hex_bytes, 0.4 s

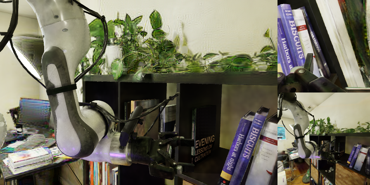R 145 189 463, 96 -4 -29, -26 35 -90, 88. Camera 346, 0 7 100, 100 -1 0

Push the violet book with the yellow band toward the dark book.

63664F73EB8176763C008
